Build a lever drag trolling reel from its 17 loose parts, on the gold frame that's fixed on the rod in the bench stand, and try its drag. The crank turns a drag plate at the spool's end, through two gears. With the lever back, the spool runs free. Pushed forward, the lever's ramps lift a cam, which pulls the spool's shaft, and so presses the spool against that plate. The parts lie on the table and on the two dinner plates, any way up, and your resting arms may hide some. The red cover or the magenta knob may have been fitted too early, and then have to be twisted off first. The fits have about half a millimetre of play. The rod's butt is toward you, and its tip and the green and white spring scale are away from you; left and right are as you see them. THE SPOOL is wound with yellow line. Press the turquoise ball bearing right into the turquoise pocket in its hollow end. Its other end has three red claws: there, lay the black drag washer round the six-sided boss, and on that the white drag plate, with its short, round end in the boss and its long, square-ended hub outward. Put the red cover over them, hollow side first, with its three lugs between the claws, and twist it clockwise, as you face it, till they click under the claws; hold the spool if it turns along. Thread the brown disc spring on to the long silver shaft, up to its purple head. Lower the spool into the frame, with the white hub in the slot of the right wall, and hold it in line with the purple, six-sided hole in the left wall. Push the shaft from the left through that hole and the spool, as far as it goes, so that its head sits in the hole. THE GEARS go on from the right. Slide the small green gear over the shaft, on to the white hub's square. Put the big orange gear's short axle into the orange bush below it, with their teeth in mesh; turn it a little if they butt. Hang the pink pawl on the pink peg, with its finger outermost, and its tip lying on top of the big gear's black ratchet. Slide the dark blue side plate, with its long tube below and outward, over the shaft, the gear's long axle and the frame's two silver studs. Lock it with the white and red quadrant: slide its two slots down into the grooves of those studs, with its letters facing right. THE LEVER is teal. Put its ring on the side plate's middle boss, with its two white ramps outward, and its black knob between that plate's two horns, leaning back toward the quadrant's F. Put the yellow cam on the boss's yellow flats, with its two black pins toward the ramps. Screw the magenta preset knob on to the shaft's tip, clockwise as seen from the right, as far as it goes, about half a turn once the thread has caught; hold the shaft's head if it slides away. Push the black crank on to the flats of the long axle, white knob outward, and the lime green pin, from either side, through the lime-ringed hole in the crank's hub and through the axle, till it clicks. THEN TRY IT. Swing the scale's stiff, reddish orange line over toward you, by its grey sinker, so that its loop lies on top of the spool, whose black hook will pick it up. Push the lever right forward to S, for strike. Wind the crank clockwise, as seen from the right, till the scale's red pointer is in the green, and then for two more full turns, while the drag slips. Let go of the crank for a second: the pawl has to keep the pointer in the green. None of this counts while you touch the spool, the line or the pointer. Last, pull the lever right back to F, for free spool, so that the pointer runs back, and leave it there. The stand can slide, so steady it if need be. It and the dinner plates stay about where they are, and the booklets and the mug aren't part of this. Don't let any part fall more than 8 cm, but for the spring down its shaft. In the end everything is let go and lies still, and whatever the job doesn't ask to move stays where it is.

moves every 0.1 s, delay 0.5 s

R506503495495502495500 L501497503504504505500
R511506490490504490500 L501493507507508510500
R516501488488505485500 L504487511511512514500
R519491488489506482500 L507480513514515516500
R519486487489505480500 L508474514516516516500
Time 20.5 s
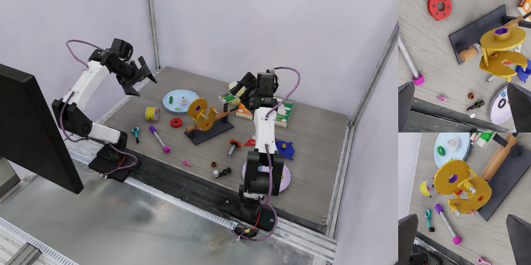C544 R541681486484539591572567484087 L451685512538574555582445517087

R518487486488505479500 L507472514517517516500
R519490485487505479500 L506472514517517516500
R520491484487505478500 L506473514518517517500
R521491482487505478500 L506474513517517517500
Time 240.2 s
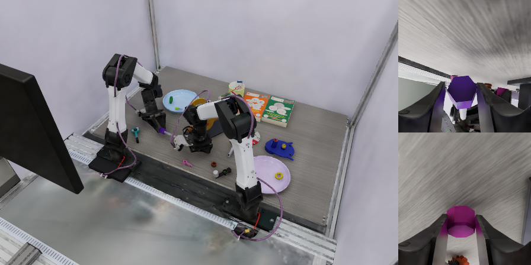C544 R509757476496600507465492593026 L459752508518586453579516559027

R503499494497501499490
R501498497
R500498500
hold
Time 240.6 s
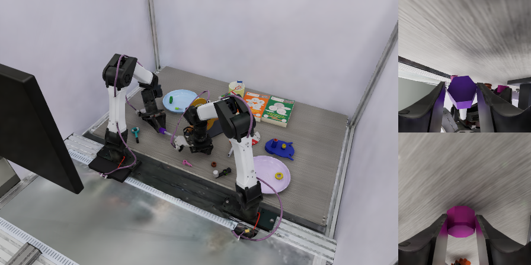C544 R511759475497600503467496594026 L459752508518586453579516559027

hold
hold
R500500501500500500520
R500500501500500500520
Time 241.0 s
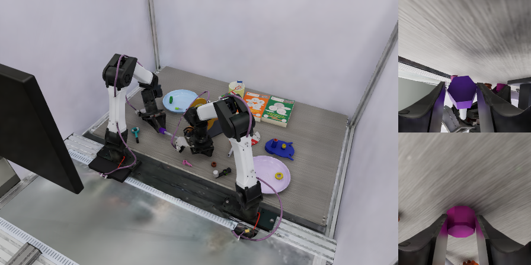C544 R511759473498600500468499595026 L459752508518586453579516559027

R500500501500500500519
hold
hold
hold
hold
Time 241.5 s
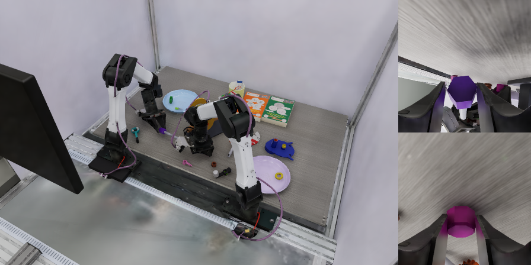C544 R511759474498600500468499595042 L459752508518586453579516559027

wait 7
R503490497500500498500
R507480495499501496500
R507470490502501493500
R507463488506500491500
R507469478508499489500
R505476472508496488500
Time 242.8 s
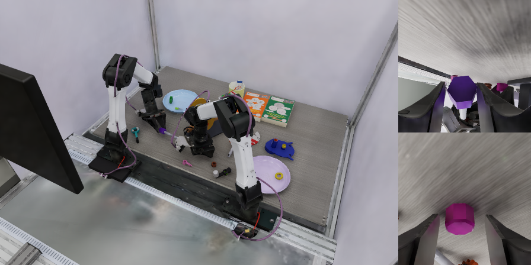C544 R511759473498600500468499595044 L459752508518586453579516559027

R506487468506496488500
R510495473503498489500
R511497479504499490494
R510496484505499491494
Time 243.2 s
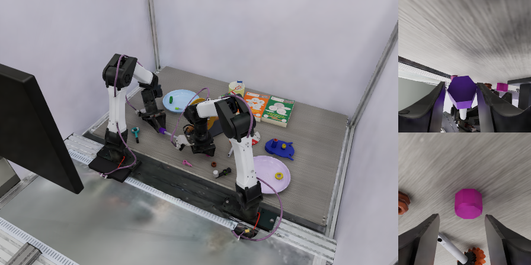C544 R513753471503600501469500595044 L459752508518586453579516559027

R509495484505499492495
R507495485505498493500
R508495486505499494500
R509495487505499494500
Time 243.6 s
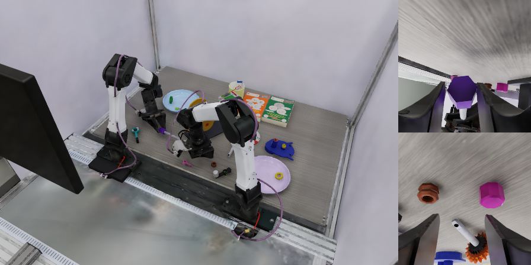C544 R513751464511599503464501593043 L459752508518586453579516559027

R508495487505498494500
R507495488505498494500
R507495491505499495500
R507495494504499496500
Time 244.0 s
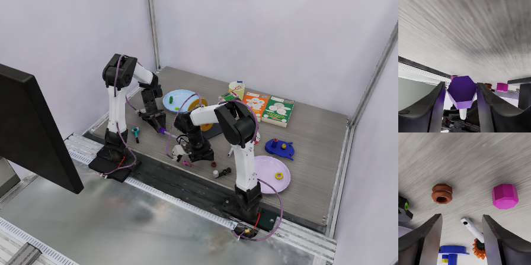C544 R513751460516599505463502593039 L459752508518586453579516559027

R508494496504500497500
R507494496504500497500
R507495496503500497500
R507495496503499497500
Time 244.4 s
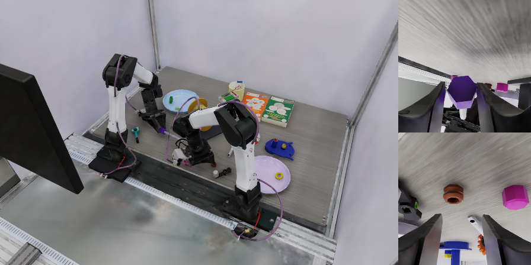C544 R514751457520598506461502592039 L459752508518586453579516559027

R506496497503499498500
R503497498
R502499500
R500500501
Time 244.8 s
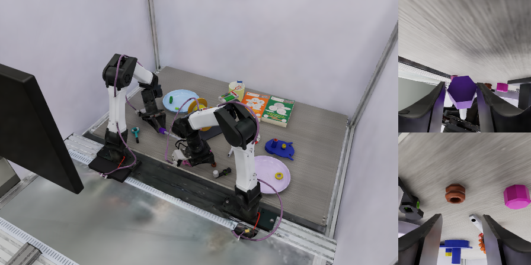C544 R514751457521598507462501592039 L459752508518586453579516559027

hold
hold
hold
R499509503500498501500
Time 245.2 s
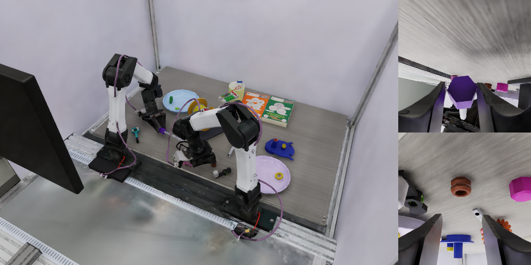C544 R516749456522597510461499592039 L459752508518586453579516559027

R499515506501496502500
R499515506501496502500
R499516508501496502500
R498516509501496502500
R500517508501496501500
R502517506500496500500
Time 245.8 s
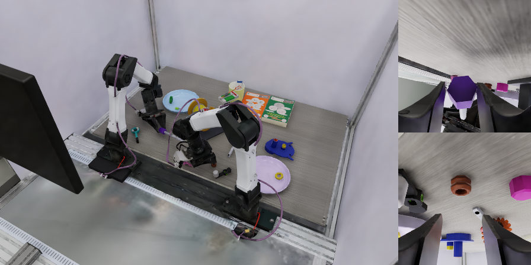C544 R517751456523597510461500592039 L459752508518586453579516559027

R503516506499497499500
R504515505499497499500
R504514505499497499500
R505514503498497499500
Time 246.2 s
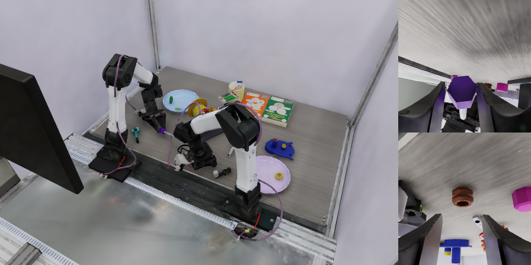C544 R517754456521597511458498591039 L459752508518586453579516559027

R504512504
R502510505
R501508504
R501507504
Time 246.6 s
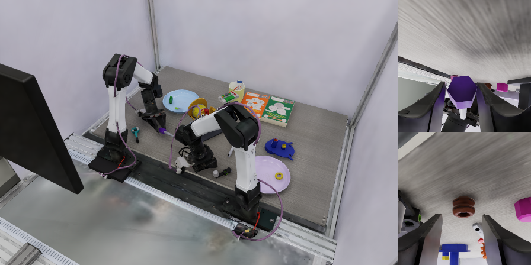C544 R518757456522597511457499590039 L459752508518586453579516559027

R501506504
R501506504
R501506503
R500503502
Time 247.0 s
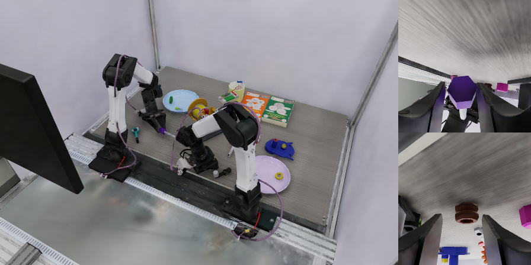C544 R518758456522597511456500590039 L459752508518586453579516559027

hold
hold
hold
R500500499500501500462
